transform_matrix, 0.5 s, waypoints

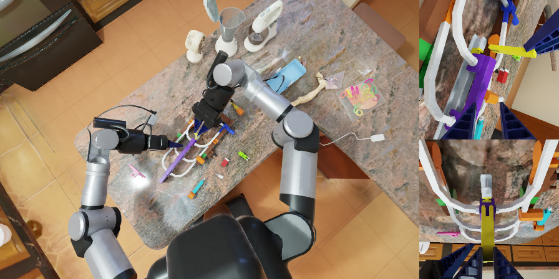R 399 -116 121, -28 57 -77, -90 -44 0, 13. L 386 -29 106, -29 -75 -59, -30 -52 80, 27. Camera 223 -84 960, 15 -7 -99, -43 -90 0
right matrix: 0.336 -0.900 -0.278 0.399 -0.696 -0.436 0.571 -0.116 -0.635 0.002 -0.772 0.121; gripper: 0.013
left matrix: 0.910 -0.297 -0.289 0.386 -0.408 -0.519 -0.751 -0.029 0.073 0.801 -0.594 0.106; gripper: 0.027

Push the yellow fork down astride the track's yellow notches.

right matrix: 0.335 -0.901 -0.277 0.399 -0.697 -0.434 0.570 -0.116 -0.634 0.002 -0.773 0.115; gripper: 0.000
left matrix: 0.910 -0.297 -0.288 0.386 -0.407 -0.519 -0.752 -0.029 0.073 0.802 -0.593 0.106
